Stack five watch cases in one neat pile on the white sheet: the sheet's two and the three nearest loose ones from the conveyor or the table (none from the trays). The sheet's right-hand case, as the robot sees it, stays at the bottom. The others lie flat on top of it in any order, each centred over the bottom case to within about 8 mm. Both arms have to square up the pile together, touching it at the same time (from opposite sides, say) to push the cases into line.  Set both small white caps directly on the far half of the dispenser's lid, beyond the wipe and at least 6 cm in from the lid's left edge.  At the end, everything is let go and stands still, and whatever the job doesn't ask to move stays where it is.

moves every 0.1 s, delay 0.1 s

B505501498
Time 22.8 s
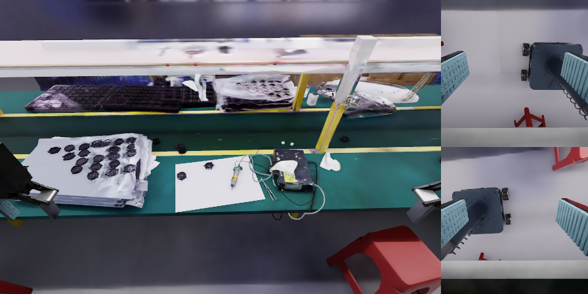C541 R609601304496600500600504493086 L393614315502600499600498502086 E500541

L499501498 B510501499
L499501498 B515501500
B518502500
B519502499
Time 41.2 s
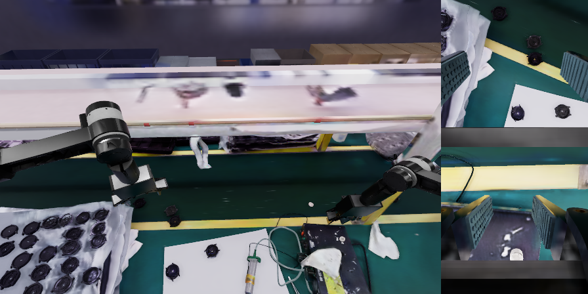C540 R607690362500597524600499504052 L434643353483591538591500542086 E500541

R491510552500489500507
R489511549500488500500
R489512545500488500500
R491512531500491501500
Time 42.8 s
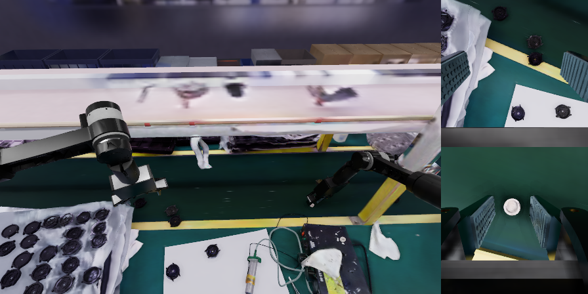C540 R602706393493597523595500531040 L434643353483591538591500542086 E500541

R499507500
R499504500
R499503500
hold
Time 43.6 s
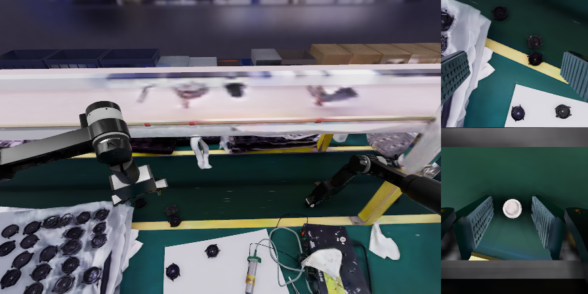C540 R601709393493597523595500531042 L434643353483591538591500542086 E500541

R500500500500500500465
R500500500500500500477
R500500500500500500490
R500500500500500500490
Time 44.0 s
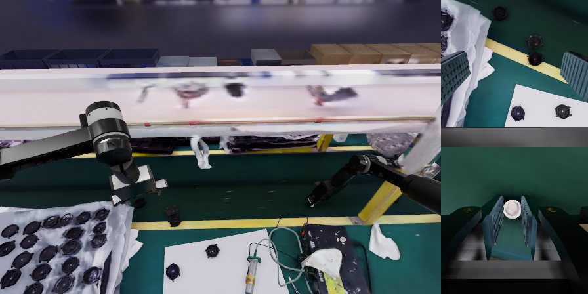C540 R601709393492597523595500531019 L434643353483591538591500542086 E500541

R500500500500500500490
R500489498
R500478496
R500474480
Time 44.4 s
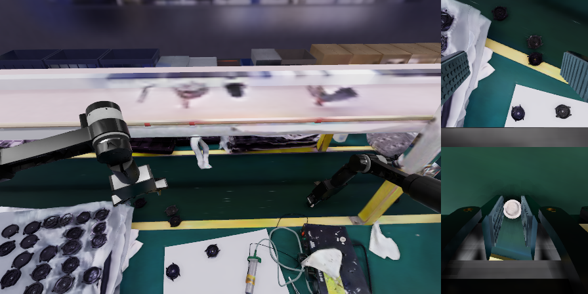C540 R601707392492597523595500531019 L434643353483591538591500542086 E500541

R502473464
R503475454
R503479449
R503481448
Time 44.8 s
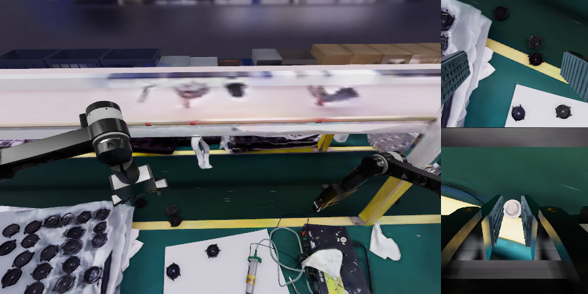C540 R600695374492597523595500530019 L434643353483591538591500542086 E500541

R506481449
R503485457
R503491467
R499499477
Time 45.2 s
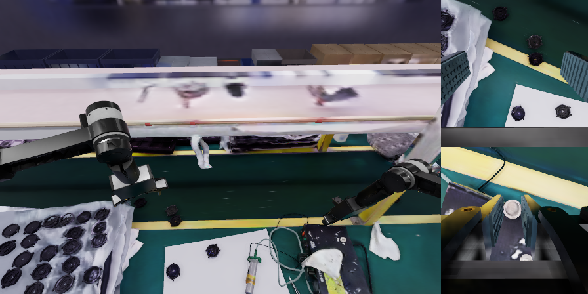C540 R600689357492597523595500531019 L434643353483591538591500542086 E500541

R500504485
R500506492
R500507497
R500505500
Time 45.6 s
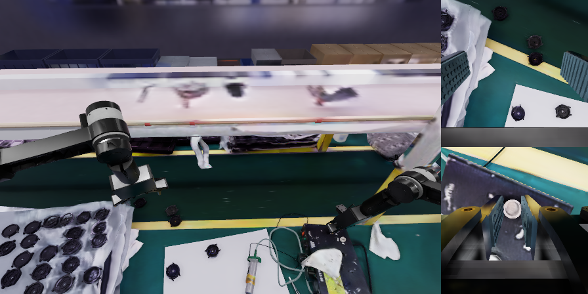C540 R601691351493597523595500531019 L434643353483591538591500542086 E500541

R500503500
R500502500501500500517
R500501500501500500517
R501501500500500500515
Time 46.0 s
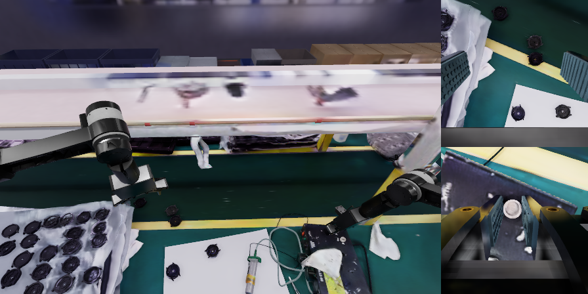C540 R601692351493597523595500531025 L434643353483591538591500542086 E500541

R500500500500500500505
hold
hold
R496491499 L504508494498500499500
R492481499 L507516488497499498500
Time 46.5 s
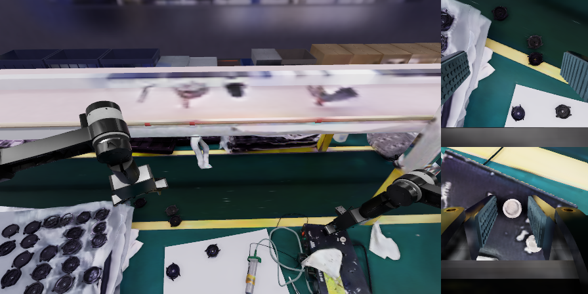C540 R600692351493597523595500531034 L434643353483591537591500542086 E500541

R474482497498509502500 L511527480496498498500
R457487494495518505500 L515535474495499497500
R449491493493526508500 L516538473495499497500
R448494493492534509500 L515538472495498497500
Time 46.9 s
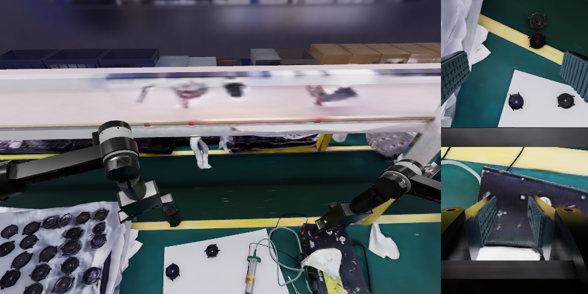C540 R588686349492598520599506509034 L439656344486594531589499545086 E500541

R445495492491536508540 L516538472494498497500
R446495492490536507540 L516538472494498497500
R446495492490536507540 L515537472494499497500
R445495492490536506520 L515537472494499498500
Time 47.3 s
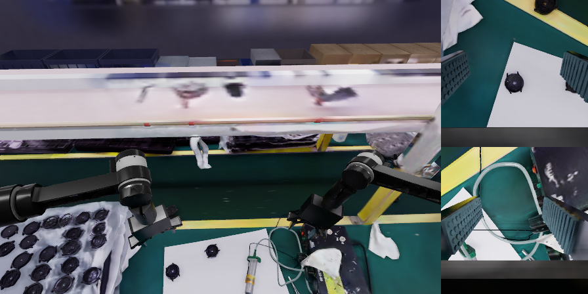C540 R565684345489599511586515452070 L446672332489597523588499547086 E500541

R446495491490535505509 L515537474495498498500
R447495491489535504500 L514536476495498497500
R447496492488536503500 L510530482495498498500
R449496492489536503500 L506522489496499499500
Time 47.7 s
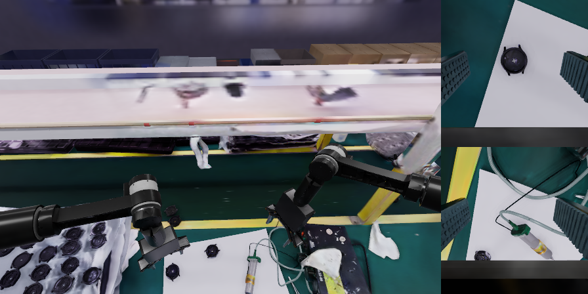C540 R543682342486599502544508411083 L452688322492599515587499550086 E500541

R460496493491528502500 L503515494
R472497495493521501500 L501511498
R485498497496511500500 L500506500
R497499499
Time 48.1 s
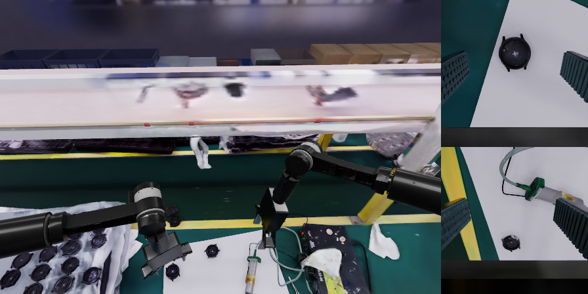C540 R528681339483598496505496400083 L453694320493599512586500550086 E500541

hold
hold
hold
L500508500500500500482
L499517501501500500482
